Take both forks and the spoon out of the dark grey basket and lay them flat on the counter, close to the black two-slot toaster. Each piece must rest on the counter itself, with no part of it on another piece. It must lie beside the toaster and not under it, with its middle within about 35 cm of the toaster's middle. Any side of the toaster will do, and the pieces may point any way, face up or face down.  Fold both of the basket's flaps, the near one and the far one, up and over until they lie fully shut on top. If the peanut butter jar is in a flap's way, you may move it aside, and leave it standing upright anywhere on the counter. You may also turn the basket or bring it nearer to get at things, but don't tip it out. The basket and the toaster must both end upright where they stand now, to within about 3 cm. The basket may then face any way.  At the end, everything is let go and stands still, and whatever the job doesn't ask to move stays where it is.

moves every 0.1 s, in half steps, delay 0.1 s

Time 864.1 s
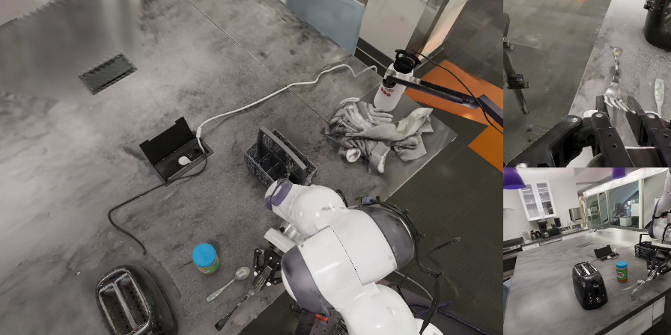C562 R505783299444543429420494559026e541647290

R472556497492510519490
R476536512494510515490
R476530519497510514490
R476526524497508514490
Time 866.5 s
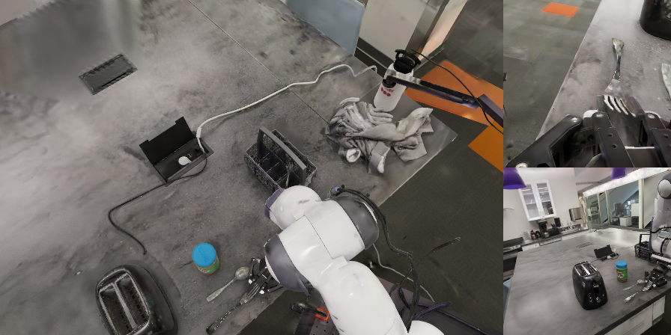C562 R500798297437534430423489563025e535663301

R500498496
R500498496
R500498496
R500498496
R500498496
R500498496501498498520
R502498496501498498520
R503498499501500498520
R504498502501500498511
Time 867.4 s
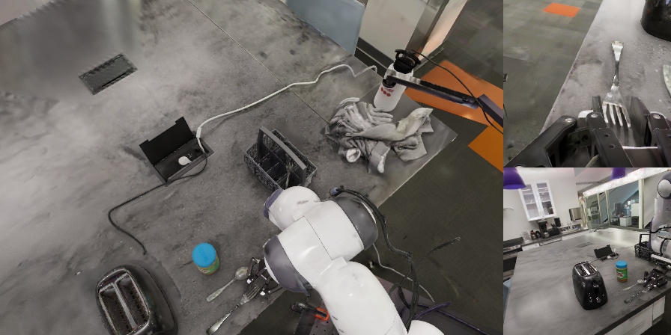C562 R499798296438534429423489563038e535663301

R505498503
R504498505
R504498505
R504498505
R503498504
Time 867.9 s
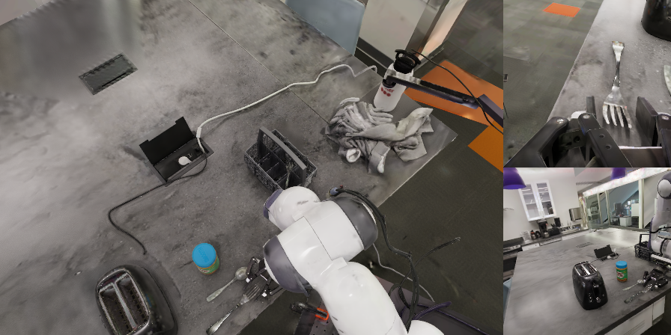C562 R499798296438534429423489563045e535663301

hold
hold
hold
R516468525505500496500
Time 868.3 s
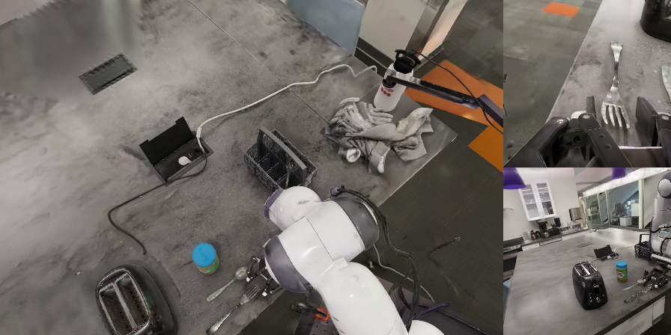C562 R500798296438534430423489563045e536661300

R529436552509500491500
R528426576521500482500
R517428588531500476500
R503450558526498480500
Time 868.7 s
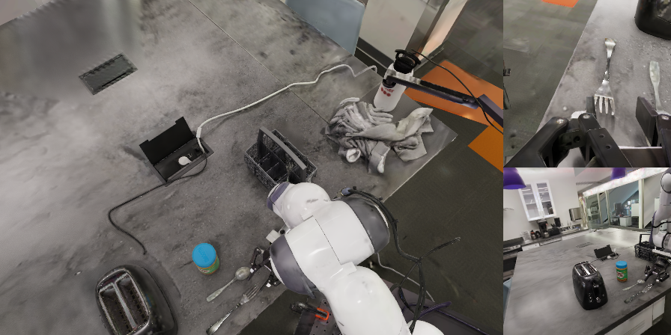C562 R503792305439541432423489563045e538657297

R493462551528496477489
R495476552533496472489
R497480564538496468492
R496474575540496467500
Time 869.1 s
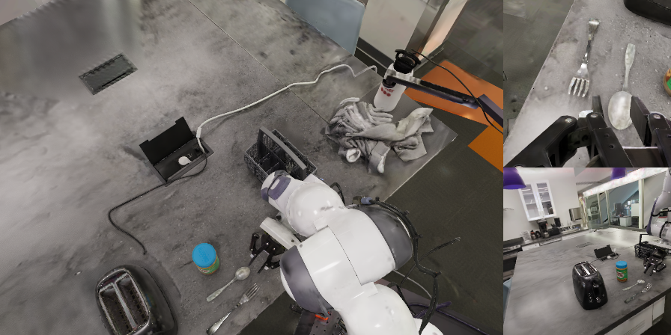C562 R503786316445559441422489561034e542646289

R496468580540496467500
R497466582540498467500
R500468581541498465500
R501470580541498465500
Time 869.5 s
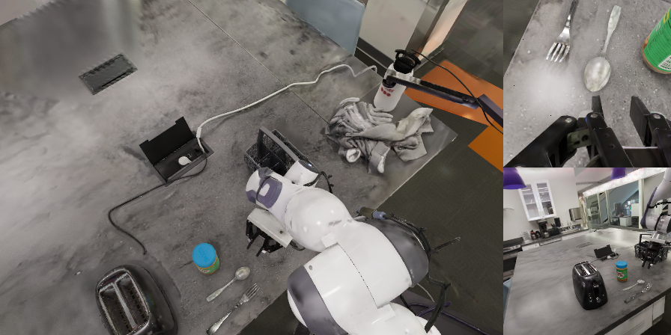C562 R502782329457579455420490559034e543640280

R502472576541496465500
R504472573542496468500
R506474569543496466500
R509474568541496465500
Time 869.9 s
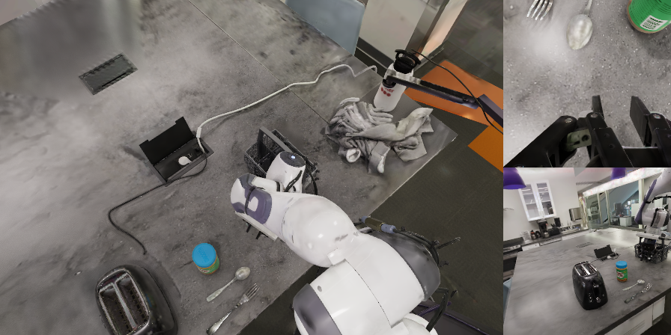C562 R503777343474594477418491556034e545635273

R509472564541496465500
R512472563540496467500
R514472559542496468500
R517472557543498466500
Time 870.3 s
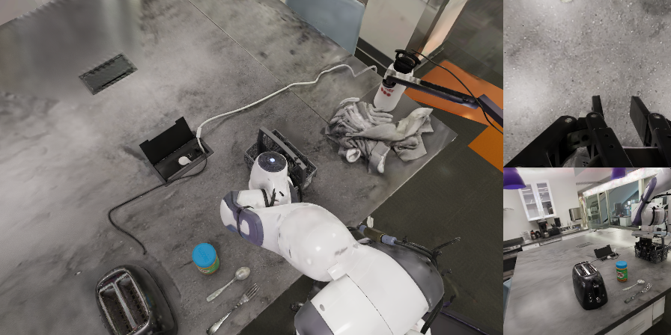C562 R504772353491600498416494554034e544634268

R519472553543498466500
R518472551543496466500
R521472550544496464500
R525474554545496463500
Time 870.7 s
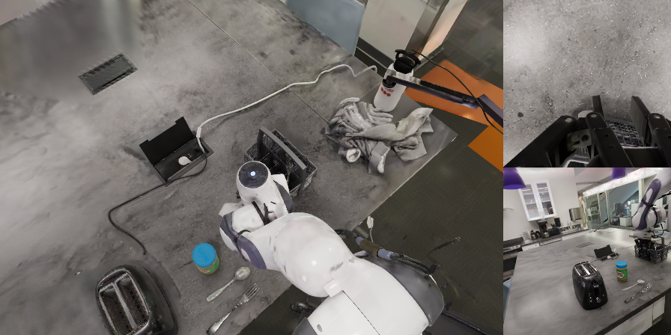C562 R507768359505599516416495553034e542633263

R529474556546496461500
R529472561547496459500
R531466564550496457500
R530460566553496456500
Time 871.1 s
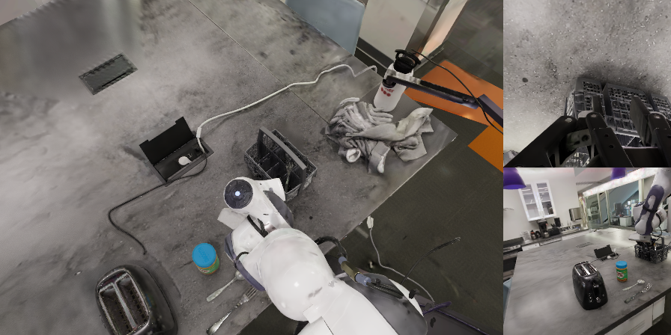C562 R511764363519592533415498553034e535636255

R532456567554494454500
R532452567555494452500
R531448569557494453500
R530444571558494451500
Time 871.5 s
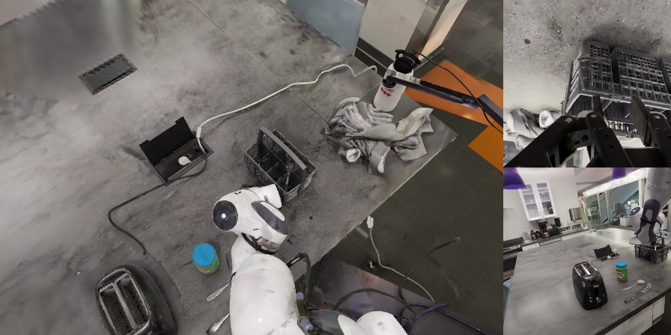C562 R517761369535577552416502554034e519647243

R527456569548492460500
R522466566538492466500
R515476560528492474500
R510482553520492479500
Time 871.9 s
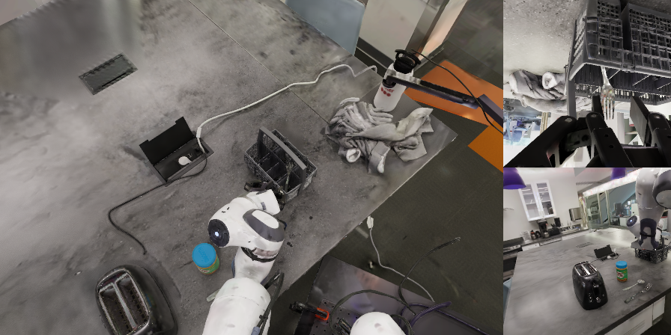C562 R522758375545562565416504555034e508660235

R502486547516492483500
R499490545512492486500
R496494541509494487500
R494496540509494487500
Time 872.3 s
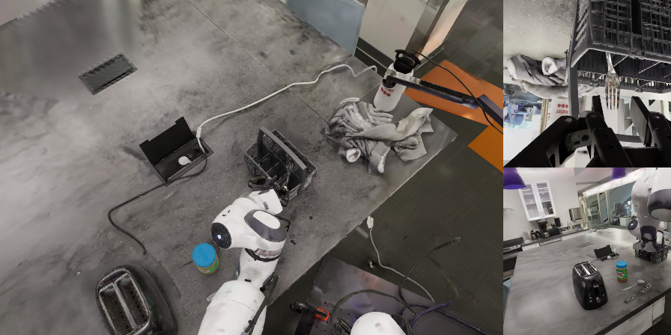C562 R525757378547557567416504555034e505666235

R491498538508494489500
R486500535506492489500
R482500529506492489500
R480498525503492490500
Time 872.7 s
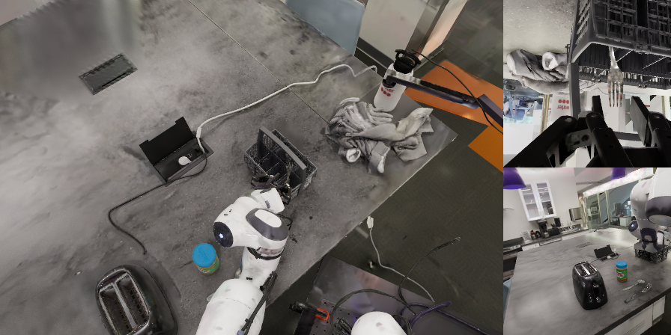C562 R527757380548555569416504555034e503668235

R479498523503494490500
R479498523503494490500
R479498523503494490500
R484498521502494492500
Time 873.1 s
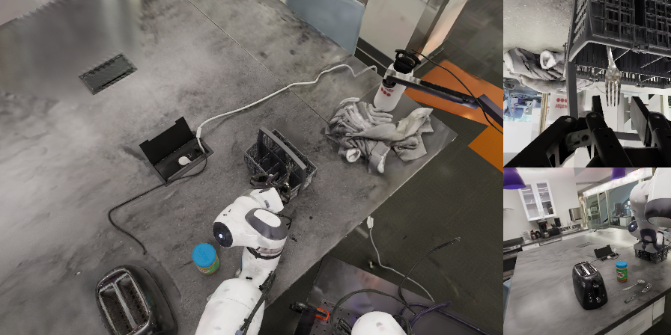C562 R526757381547554569416504554034e503669236

R492498514501496494500
R498498508
hold
hold
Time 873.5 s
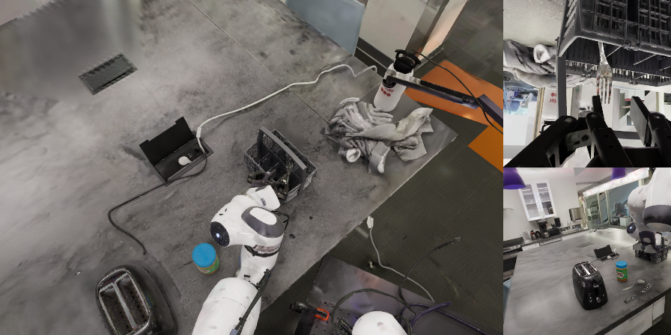C562 R524757383548552571415506552034e501672236

hold
R500500496
R500500496
R500500496
R500500496
R500500496
R500500496
R500500496
R517514516499498502500
R530526532499494502500
R532526533499494502500
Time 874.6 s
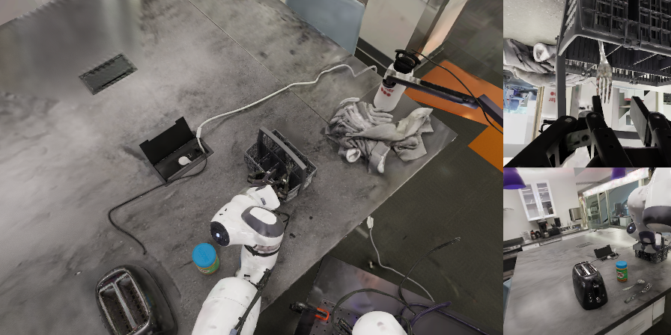C562 R525758384547552571415507552034e501672237

R536532542499494502500
R532530542500494500500
R526528541503494499500
R515522535503494499500
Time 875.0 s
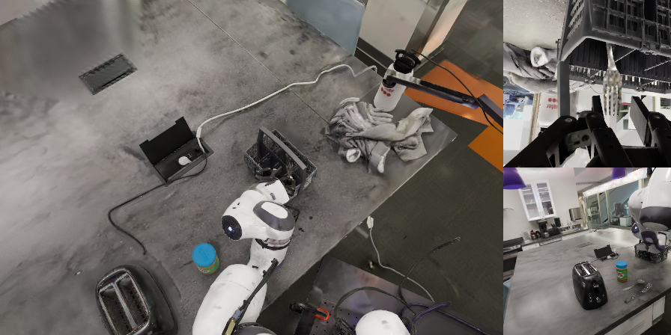C562 R530761388545554571414506550034e501673244

R512520533504494497500
R508518532504496497500
R507518529504496497500
R507518529504496497500
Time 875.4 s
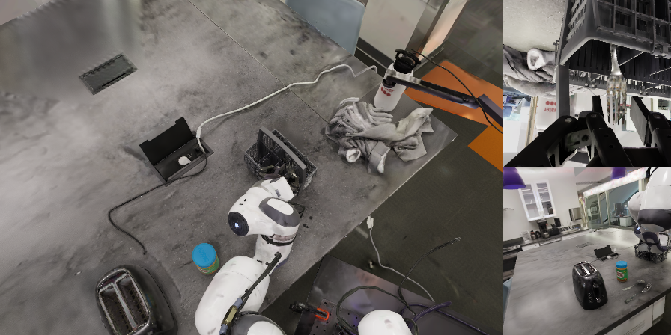C562 R533764392544554571413506549034e500675249

R508518527505496496500
R510518528505498496500
R508516527
R506514523
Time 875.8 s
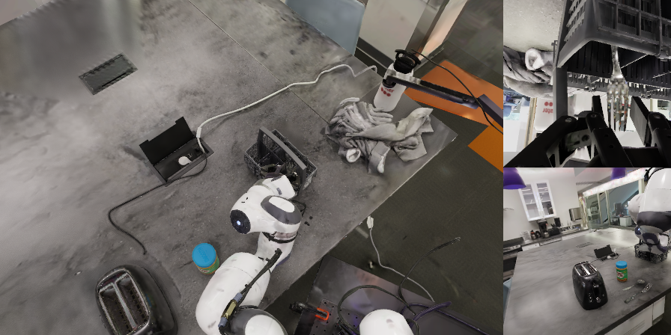C562 R534765394544554571413506549034e500676251

R503512520
R501510514
R501508512
R502508510
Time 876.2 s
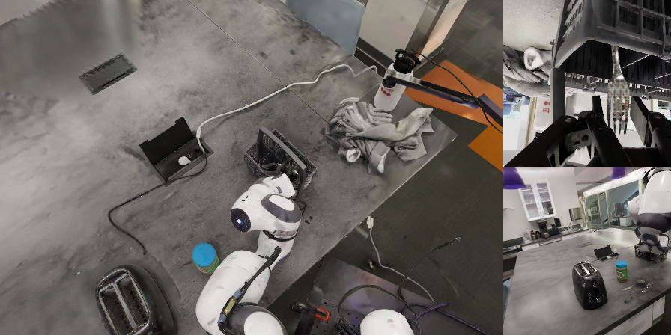C562 R534766395545554572413507549034e499678252

R502508510
R502508510
R502506508
R502504505
hold
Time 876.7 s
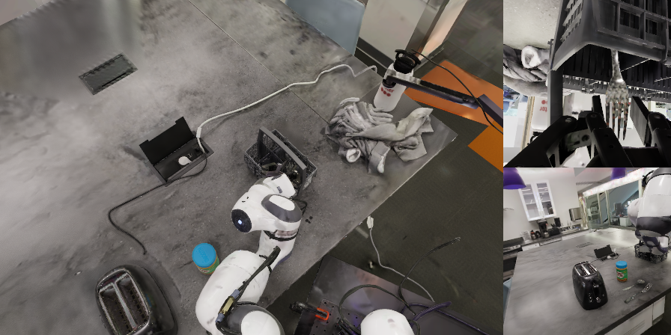C562 R534767396544552573413507548034e499680253

hold
hold
hold
hold
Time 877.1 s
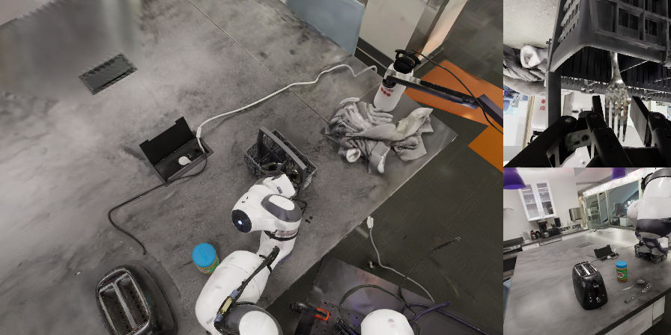C562 R534767397544552573413506548034e498681253

hold
hold
hold
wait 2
R499500497497498501467
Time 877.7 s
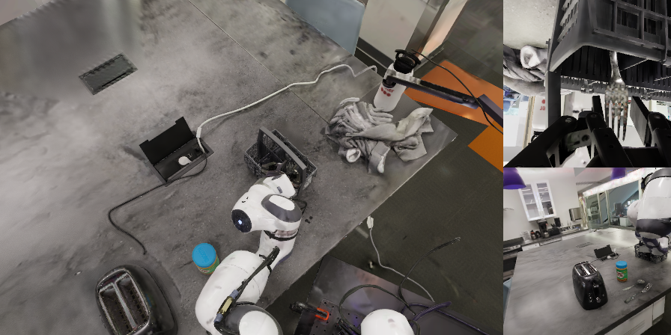C562 R534767397544552573413506549034e498681253

R499500497497498501467
R499500497497500501470
R502500496497500501479
R502500496497500501479
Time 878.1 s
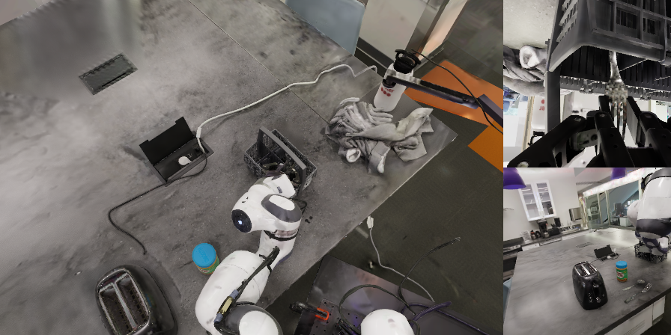C562 R534767397544552573413506548021e498681253

R502500496497500501479
hold
hold
hold
hold
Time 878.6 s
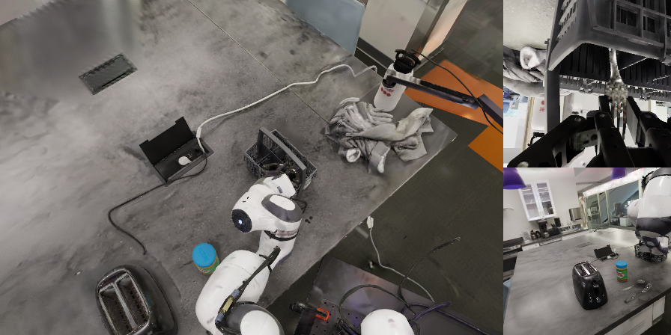C562 R534767396544553573413506548021e499680253

R496488498503500495490
R492474498507500490490
R486460497513500484490
R480446494518500480490
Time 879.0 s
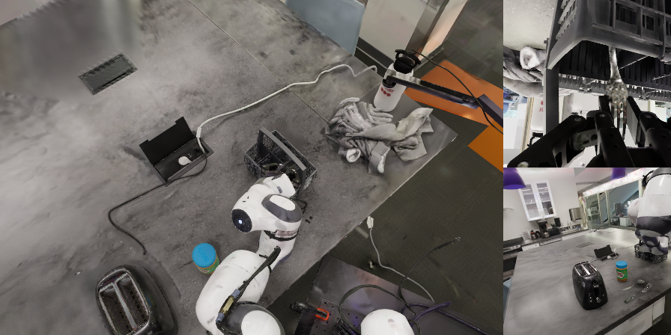C562 R534766396544553573412506548021e499680252

R475432491524502472490
R473424490530502466490
R472416492534502466490
R473412495536502467490
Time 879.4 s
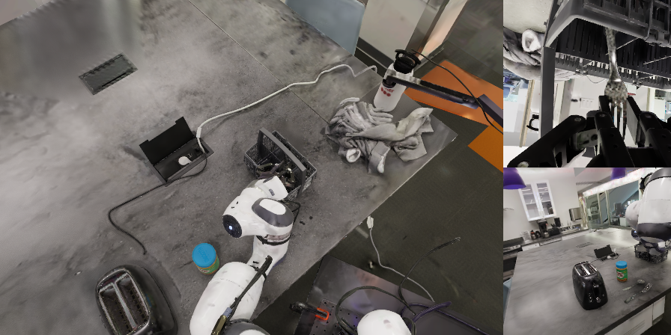C562 R530760394548545575413512548021e497683244

R481388501533502472490
R486368506529502479490
R494350508523502487490
R497344505518502492490
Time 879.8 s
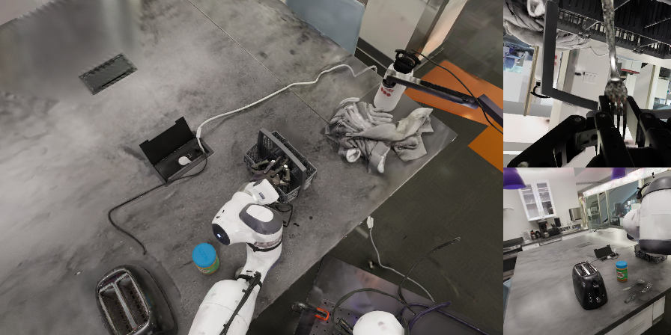C562 R527748393552533579414517549021e496689235

R497384501513502493490
R496428495507502495490
R490464493505502496490
R488476493505500496490
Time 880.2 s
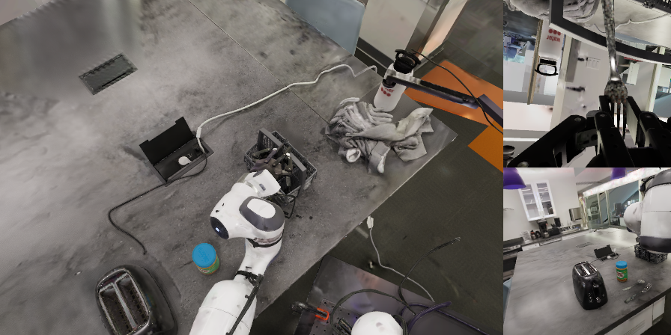C562 R528734394553529580415516550021e497686233

R488478493506500497490
R487476495506500497490
R488478493506500497490
R490482497505500498490
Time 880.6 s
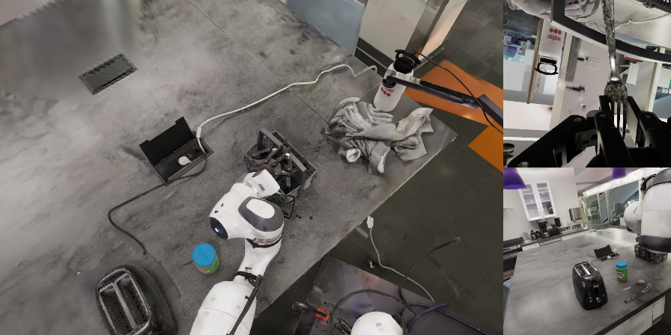C562 R528733394553528580415518550021e497686232

R496488500
R499494502
R503498504
R503500504
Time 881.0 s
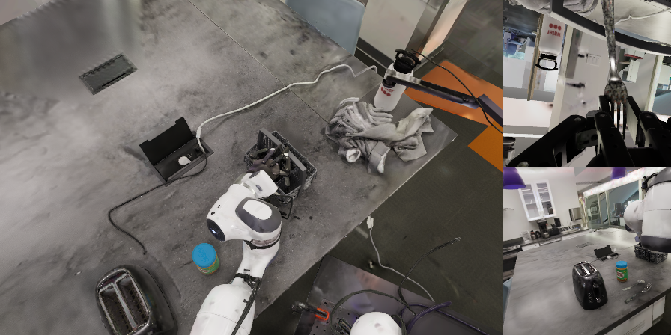C562 R527731393553527581415517550021e498685231

R503500504
R503500504
R503500504
R500500504
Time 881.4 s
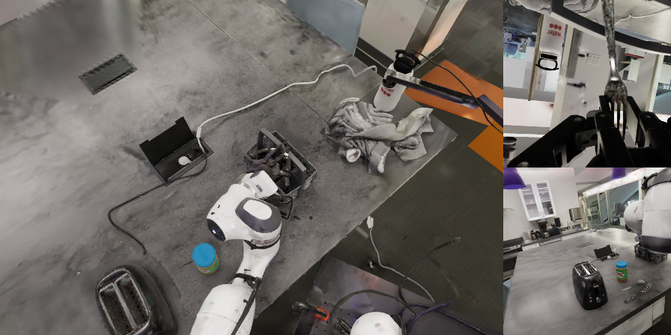C562 R527731393553526581415517550021e498686231

hold
hold
hold
R498502504
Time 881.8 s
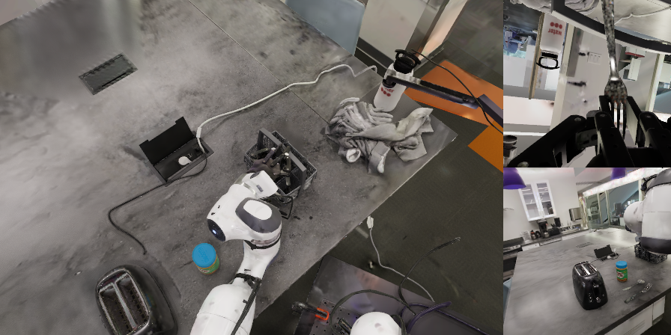C562 R527731393553526581415517550021e497686231

R496502503
R496502503
R472518492492502507490
R451536481483506516490
R438550472475510521490
R428562461468512526490
R422568454462514529490
